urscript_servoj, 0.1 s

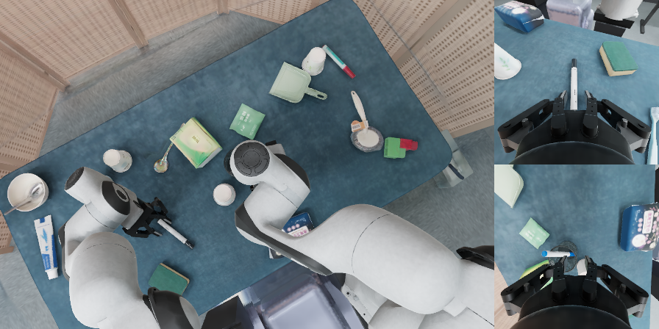R joints 13 3 9 -140 -2 144 80, 454 -70 154, 3 -1 -100, -98 19 -3, 40. L joints -5 36 10 -113 -18 109 128, 440 247 28, -58 -25 -78, -41 91 1, 38. Camera 368 -15 1141, 11 -6 -99, -46 -89 0
servoj([0.2208, 0.0538, 0.1547, -2.4469, -0.0428, 2.5168, 1.3880]) # right
rq_move(136) # right
servoj([-0.0799, 0.6214, 0.1707, -1.9707, -0.3057, 1.9021, 2.2306]) # left
rq_move(141) # left

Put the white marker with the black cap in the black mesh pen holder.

servoj([0.1954, -0.0930, 0.1345, -2.5313, 0.0215, 2.4382, 1.2410]) # right
rq_move(118) # right
servoj([-0.0793, 0.6383, 0.1644, -1.9744, -0.3204, 1.9419, 2.2375]) # left
rq_move(140) # left
